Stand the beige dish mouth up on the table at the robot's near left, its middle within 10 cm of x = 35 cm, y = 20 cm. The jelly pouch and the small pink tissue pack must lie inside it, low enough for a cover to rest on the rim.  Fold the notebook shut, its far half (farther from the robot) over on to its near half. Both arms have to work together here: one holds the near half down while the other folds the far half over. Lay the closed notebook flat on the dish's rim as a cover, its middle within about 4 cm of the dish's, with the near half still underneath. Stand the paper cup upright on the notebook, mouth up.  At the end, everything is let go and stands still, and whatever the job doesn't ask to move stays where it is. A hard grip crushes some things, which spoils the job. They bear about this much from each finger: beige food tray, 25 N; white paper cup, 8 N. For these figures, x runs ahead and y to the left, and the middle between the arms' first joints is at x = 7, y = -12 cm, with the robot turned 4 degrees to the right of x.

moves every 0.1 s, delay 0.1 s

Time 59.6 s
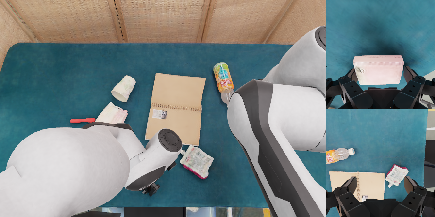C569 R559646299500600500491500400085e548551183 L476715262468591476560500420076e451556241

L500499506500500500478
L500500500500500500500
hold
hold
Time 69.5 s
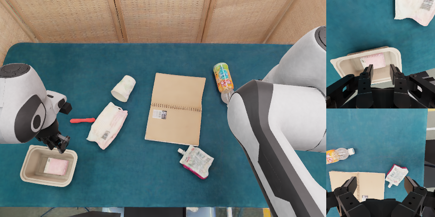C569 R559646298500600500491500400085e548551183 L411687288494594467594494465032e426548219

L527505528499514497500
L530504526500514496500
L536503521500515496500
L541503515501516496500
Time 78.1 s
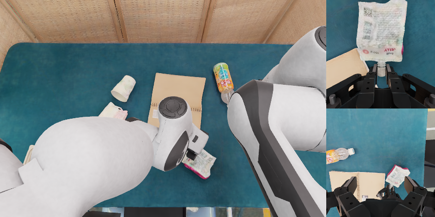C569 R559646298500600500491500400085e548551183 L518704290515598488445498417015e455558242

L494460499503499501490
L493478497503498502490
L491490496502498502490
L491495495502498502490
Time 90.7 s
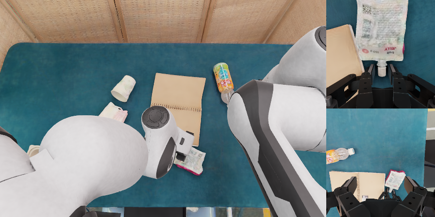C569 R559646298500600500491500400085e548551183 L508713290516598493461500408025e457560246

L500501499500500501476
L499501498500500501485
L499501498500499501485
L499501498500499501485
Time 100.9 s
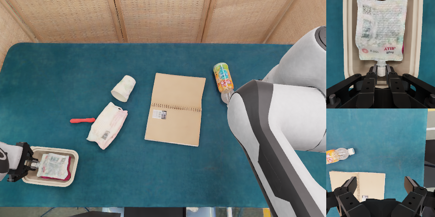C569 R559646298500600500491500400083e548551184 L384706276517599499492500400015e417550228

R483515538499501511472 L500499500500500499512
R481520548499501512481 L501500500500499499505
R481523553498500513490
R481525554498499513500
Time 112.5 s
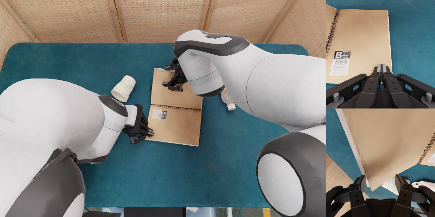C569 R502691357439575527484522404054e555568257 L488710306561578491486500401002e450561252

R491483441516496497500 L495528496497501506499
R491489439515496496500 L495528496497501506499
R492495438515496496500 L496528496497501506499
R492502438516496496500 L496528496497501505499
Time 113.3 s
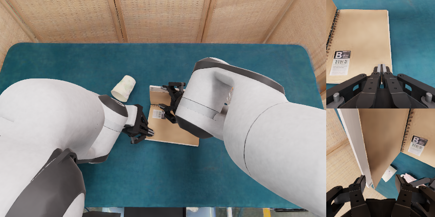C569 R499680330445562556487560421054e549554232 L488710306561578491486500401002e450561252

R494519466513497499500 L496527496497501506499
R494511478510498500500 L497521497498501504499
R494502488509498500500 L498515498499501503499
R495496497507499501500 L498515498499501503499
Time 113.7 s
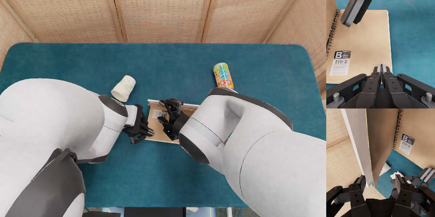C569 R498682319445555563492571431054e547552226 L488710306561578491486500401002e450561252

R495490504506500502500 L498516498499501503499
R496488510505500503500 L498516498499501503499
R496487513505501503500 L498516498499501503499
R497491517502501504500 L498516498499501503499
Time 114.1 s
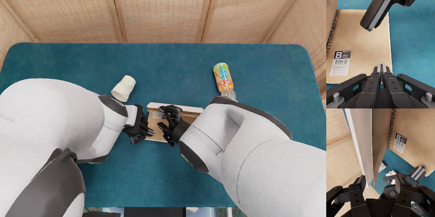C569 R497684315445555563494573431054e547551225 L488710306561578491486500401002e450561252

R497495519499501504500 L498516498499501503499
R496497517496501505500 L498510499
R496498515493501505500 L499505500500500501499
R495507506491501505500 L499505500
R494517498490501504500 L499505500
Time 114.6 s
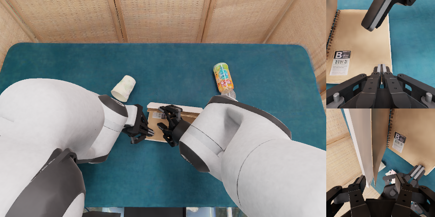C569 R497684315444556562493571430054e547551225 L488710306562578491486500401002e450561252

R494527492487501504500 L494500501
R495535489484501504500 L490495501
R497538492483502504500 L477490503
R499536498483502504500 L464485504
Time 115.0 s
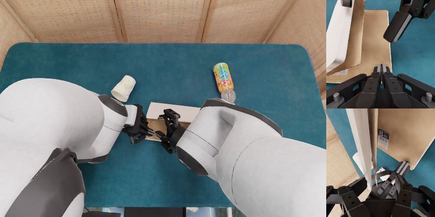C569 R496691308443561555492562422054e547552228 L488710307562578492486500401002e450560252

R496531505484502505500 L456476504
R493526511485502505500 L456468502
R491521516487502505500 L465460498
R490518519489502505500 L474456495
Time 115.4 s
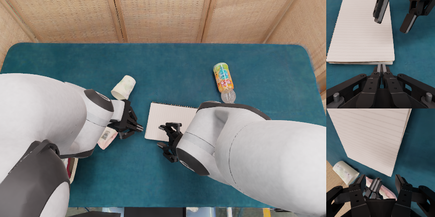C569 R497702301443569544491548413054e548555237 L476707311560579492485501401002e445559251

R490512517493502505500 L488467495499499505499
R491508514496502504500 L497479497499499510499
R492501511498501503500 L502491500500499515499
R492495509500501503500 L504499503501499518499
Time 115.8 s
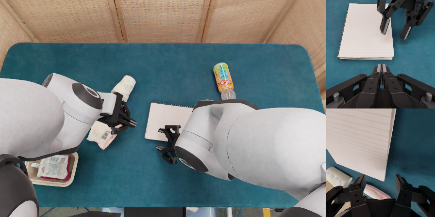C569 R496707299442572539490540409054e549558242 L472699313557582492485501401002e441555245

R502488513497497510460 L506503506502499520499
R511483517494494516460 L506503509502499520499
R519478522492492522460 L504502512503499520499
R526475524491491525460 L503502514503498520499
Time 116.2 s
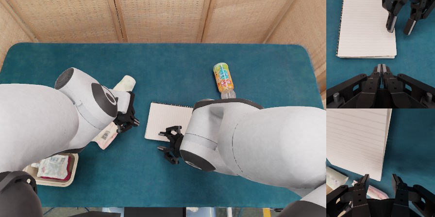C569 R498707299436570532493535407037e552558243 L475700314543590493484499401002e443555244

R528478522487491520467 L502504515504498520499
R527482519482489515476 L502505515504498520499
R524486519479488511485 L502506515504498520499
R521488522477487509494 L502507516504498520499
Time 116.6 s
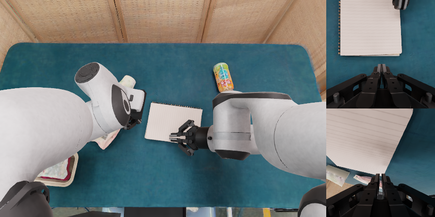C569 R509703300422561515499521402004e560559243 L476701316526596494484498401002e446555243

R522492524477489502500 L502511518505498518499
R525496524478491495500 L503515519505498517499
R526498523478492490500 L501524516505497512499
R526498522478492487499 L500531513504497508499
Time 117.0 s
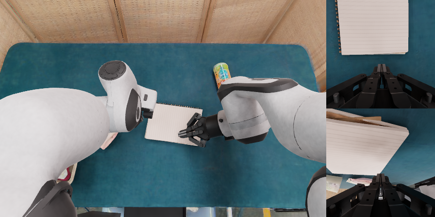C569 R517701303423563492510500401001e564560246 L478704319511599495484497401002e452558245

R525498521481495484499 L498530510504498505499
R526499521484497481499 L499526509503498503499
R526500519487499478499 L501516509503498501499
R527500518489500476499 L502507509503498500499
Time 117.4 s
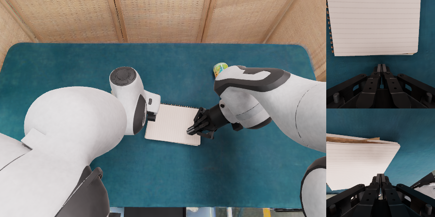C569 R525701305435572476514481403001e563561247 L477712320505600496484497401002e457562250

R528499519491501474499 L502501509504499499499
R529498520493502472499 L502500509504499499499
R530498521498504471499 L502500507504499499499
R530498522503506471499 L502500507503499499499
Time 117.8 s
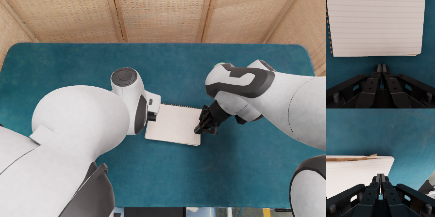C569 R533703306454583468508468406001e560561247 L477713320505600496485497401001e458563251

R530497520507507472499 L502500507503499500499
R529497517508507472499 L502500507503500500499
R527501513508507475499 L502500507503500500499
R525505513508506477499 L502500507503500500499
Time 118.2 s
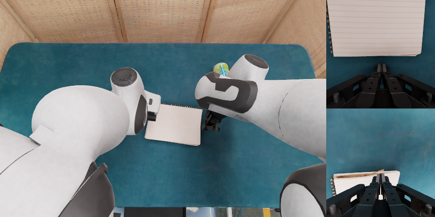C569 R540704310477594474495472404001e557560245 L477713320505600496486497401001e458563251

R518510511506505484499 L502500507503500500499
R511512510504504490499 L502500507503500500499
R507513511502503495499 L502500507503500500499
R506513513502502496499 L502500507503500500499
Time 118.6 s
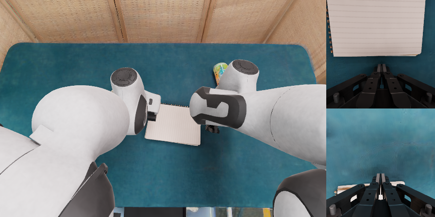C569 R544708310489597478489477403001e554559245 L477713320505600496486497401001e458563251

R506512514501502497499 L502500507503500500499
R504511514501502497499 L502500507503500500499
R503511515501502497499 L502500507503500500499
R501510516502501497499 L502500507503500500499
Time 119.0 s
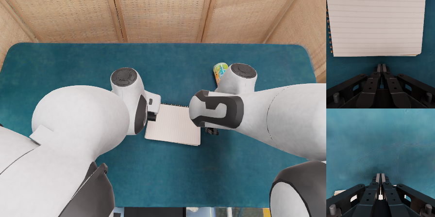C569 R544711309489597478489477403001e554560247 L477713320505600496486497401001e458563251

R501509516502501497499 L502500507503500500499
R501507516501501497499 L502500507503500500499
R502504516501502497499 L502500507503500500499
R503502517501502497499 L502500507503500500499
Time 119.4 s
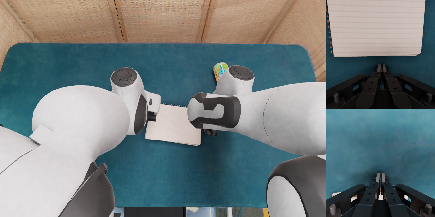C569 R543713309490597478489477403001e554561248 L477713320505600496486497401001e458563251

R504501518502502497499 L502500507503500500499
R504501518502502497499 L502500507503500500499
R504501517502502497499 L502500507503500500499
R503501515 L502500507503500500499
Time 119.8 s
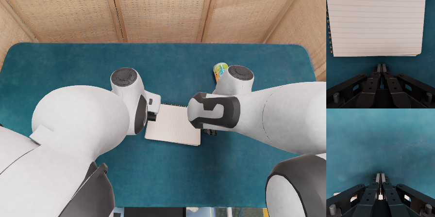C569 R543713310490597479488478403001e554562249 L477713320505600496486497401001e458563251

R502502510 L502500507503500500499
R501502505 L502500507503500500499
R501501501 L502500507503500500499
R500500499 L502500507503500500499
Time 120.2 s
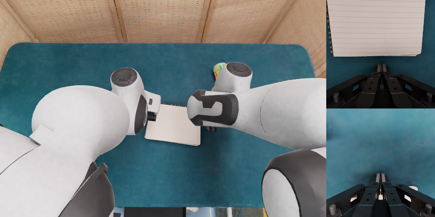C569 R544713313492598480486479403001e554563250 L477713320505600496486497401001e458563251

L502500507503500500499
R496500501 L505499508503499500499
R492500503 L508499508503499500499
R490500503 L510499508503499500499
R488500503 L513499508503499500499
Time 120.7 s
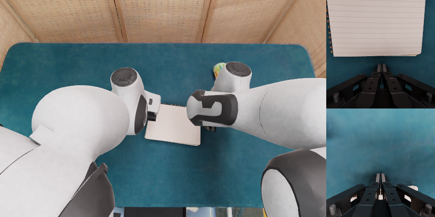C569 R544713314492598481486480403001e554563250 L477713320505600496486497401001e458563251

R488500501 L515499507503499500499
R488500500 L517499507503499500499
R488500500 L519499507503499500499
R488500500 L518499505503499500499
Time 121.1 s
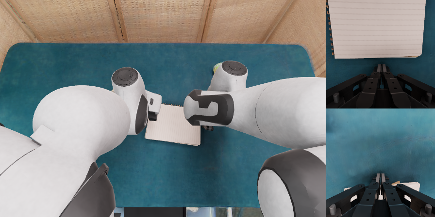C569 R541713315493598481486480403001e553563251 L479713321505600496485497401001e459563251

R488500500 L514499504503498500499
R488500500 L511499503503498500499
R487500499 L510499503503498500499
R486501500 L511499503503498500499
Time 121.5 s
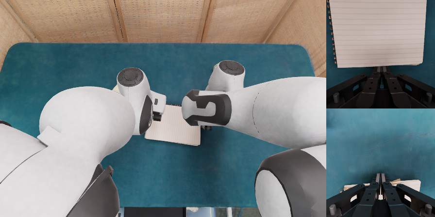C569 R540714315493598481486480403001e552563251 L482713321505600497484498401001e460564251

R482501500 L515498503503498499499
R479501501500500503499 L519497502503498499499
R475500502500499503499 L523496502503499498499
R471499502500499504499 L528494501503499498499
R471495502500499504499 L528490501503499498499
R471490502500499504499 L527485501503499498499
R471482502500499504499 L527477501503499498499
R471473502500499504499 L527468501503499498499
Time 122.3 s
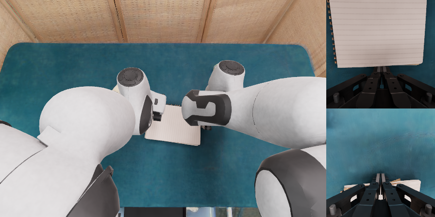C569 R540713315493598481486480403001e552563250 L482713321505600497484498401001e459563250

R472457500500499504499 L527453500503499498499
R473443498499499504499 L527439497502499497499
R473429496499500504499 L527425494502499496499
R473419495499500504499 L527416492502499496499
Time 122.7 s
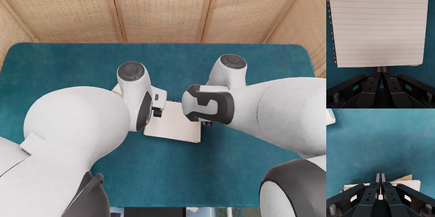C569 R540706317493598481487480403001e552561247 L482706323504600498485499401001e457560247

R473436493499500504499 L527432489502499496499
R473456491500500504499 L527452487502499496499
R472476490499500504499 L527471486502499496499
R472489489498500503499 L526484486502500497499
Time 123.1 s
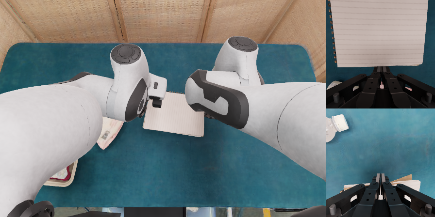C569 R540690318493598482486481403001e552555237 L482690324505600498485499401001e448554240

R472493489498500503499 L526488487
R472493490499499504499 L526487488502500498499
R472492491499499504499 L527486490502500498499
R472492492499499504499 L527486490502500497499
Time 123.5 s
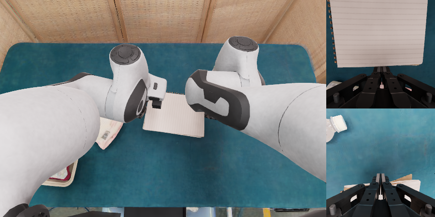C569 R540690317493598482486481403001e552555236 L482690323505600498485499401001e447554239

R472492492499499504499 L526486491502500497499
R458492487499499504499 L512486485502500497499
R445492482499499504499 L498486480502500497499
R433491478500500504499 L487485476502500497499
R427490475500500504499 L480484474503501497499
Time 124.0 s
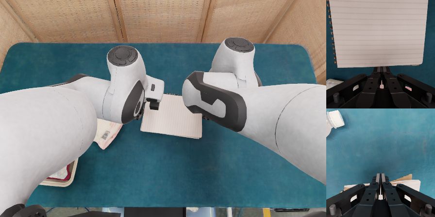C569 R536691316493598481487480403001e552555236 L478691322504600497486497401001e445553239

R425489474501500504499 L478482474504501496499
R427488474501501504499 L479482475505502495499
R428488475502501505499 L480482476505502495499
R429489475502501505499 L480483477506503495499
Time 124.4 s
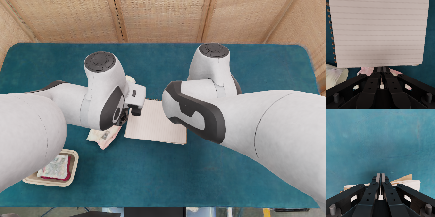C569 R522690311494598479487479403001e548554234 L464691316503600494487495401001e438551235

R430489476503502505499 L481484478506503495499
R430489476503502505499 L481485478506503495499
R430489477503502506499 L481485478506503495499
R431489478503502506499 L482486479506503495499
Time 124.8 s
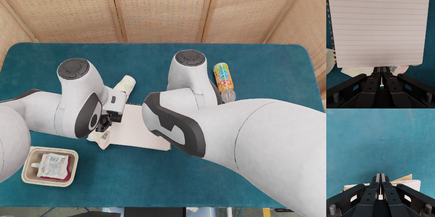C569 R508690306494598480487479403001e545554233 L450691311503600494487494401001e430550230

R430489481502501506499 L482487482506503495499
R429489485502501505499 L481488485506503495499
R428489488502502506499 L481489487506503495499
R426490492502502506499 L479490489506502495499
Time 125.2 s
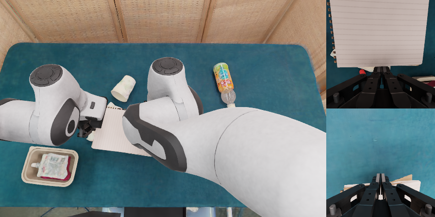C569 R495690301494598480487480403001e543554232 L437690306504600494486495401001e423549225

R425491494501502506499 L478490490505502496499
R425493495501501506499 L479491491505502496499
R424493494501501506499 L479492490504502496499
R424494493501501506499 L479493488504503496499
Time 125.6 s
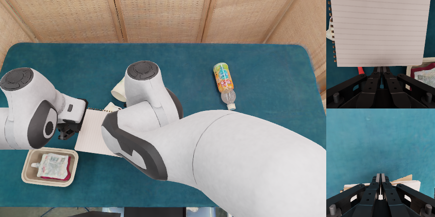C569 R481689299493598481486481403001e539555233 L422690305505600495487496401001e419549221

R425494492501501506499 L481493486504503496499
R425493490501500506499 L482493484503503496499
R426493488501500506499 L483494482503502496499
R427492488501500506499 L484494480502502496499
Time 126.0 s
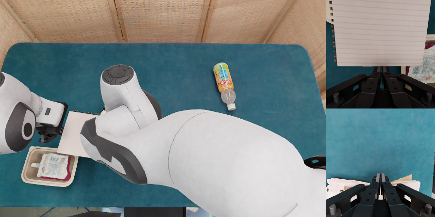C569 R466689296492598481486480403001e535557236 L408690303505600496486497401001e417549219

R428492485501500506499 L485495478502502496499
R428492483501501506499 L486495476502503496499
R429491482501501506499 L488495476502503496499
R430491479501501506499 L489496473502503495499
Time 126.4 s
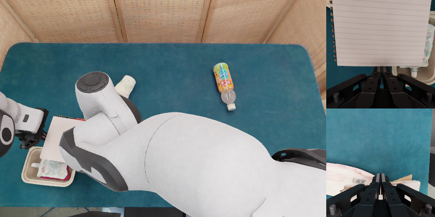C569 R451689290491598481485480403001e530560238 L393690297505600496486497401001e414550216

R431491477501501506499 L490496471502502495499
R433491476501501506499 L492497470502502495499
R434491474501501506499 L494498468502502495499
R436492472501500506499 L495499467502503495499
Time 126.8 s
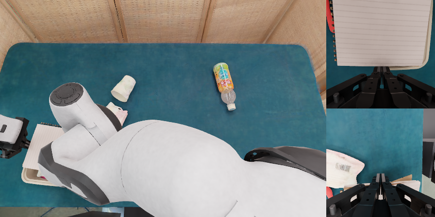C569 R440689283491598481485479403001e526561238 L382690290506600496487496401001e412550212

R441492475501500506499 L501500470503503495499
R447498478501501507499 L507507474503502495499
R452502482501501507499 L512512478503502495499
R459502489501501507499 L519512485502502495499
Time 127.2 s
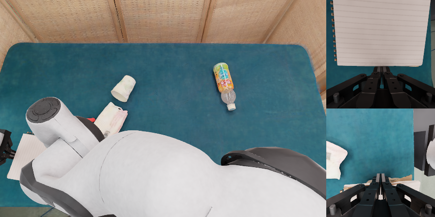C569 R430690275492598481485479403001e522563238 L372691282506600496487497401001e411550208

R464505495501501507499 L525517491502503496499
R467505500502501507499 L528521496502503497499
R469505503502501507499 L531524498502502497499
R470502503502501507499 L532523499501502496499
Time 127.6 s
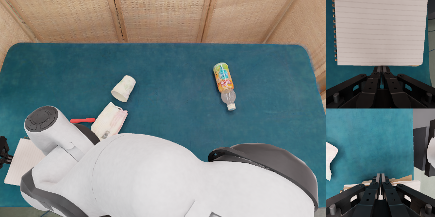C569 R428695272492598480485479403001e519566240 L370693279507600497486498401001e411551209

R470499503502501507499 L532522499501501496499
R470497503502501507499 L531520498501501496499
R470495503502501507499 L531518498501501496499
R470495503502501507499 L531518498501501496499
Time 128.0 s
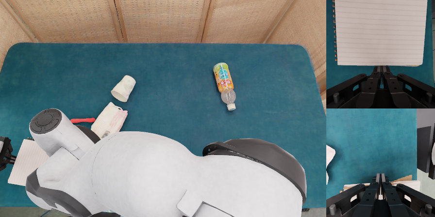C569 R428699272492598480485479403001e518567242 L370697279507600497485498401001e411550215

R470495503502501507499 L531518498501501496499
R470495504502501507499 L531518497501501496499
R470494504502501507499 L531515497500501496499
R470494503502501507499 L531513496500501496499
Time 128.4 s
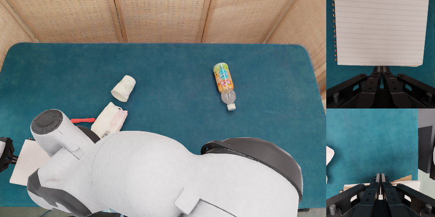C569 R428700272492598480485479403001e517568242 L370700279507600497485498401001e412550220

R470494503502501507499 L531510496500501496499e495501494
R470495503502501507499 L532509496501501496499e494501491
R470495503502501507499 L532509496501501496499
R470495503502501507499 L532508496501501496499
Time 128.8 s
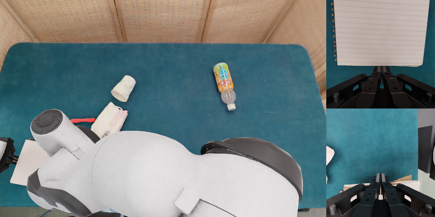C569 R428700272492598480485479403001e517568242 L370700279507600497485498401001e412550222

R470495503502501507499 L532508496501501496499
R470495503502501507499 L532508496501501496499
R478497502502500505499 L523507498501501497499
R486499501501500503499 L515505499502501499499
R494501500501500502499 L507503501502500501499
R502503498500500500499 L498501503503500502499
R506502498 L494500504503500502499
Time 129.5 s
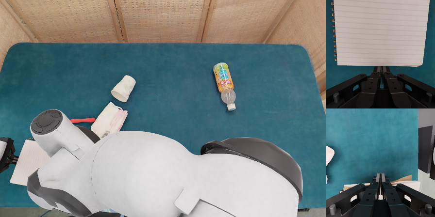C569 R428700272492598480485479403001e517568242 L370700279507600497485498401001e412550222

R510500497 L491499504503500502499
R514491497 L488493505502501502499
R517483496 L486487506
R519467496 L487473505
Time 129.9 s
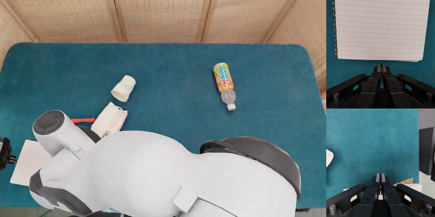C569 R429701272493598480485479404001e517568242 L367699280506600498486499401001e412550221

R520453496 L490461503
R524439495 L500450507503499500540
R528431494 L508443512505499499540
R539440495499497500499 L519453517505505499540
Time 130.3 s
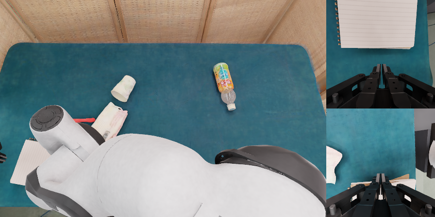C569 R431692274491598482483480403001e522563237 L363691280505600495483496402010e410551212

R548452497500497499499 L526466520504510499540
R553465497500497499499 L529479519503513500536
R556473496500497499499 L530488519501515501527
R558476497500497499499 L531493520500517501517
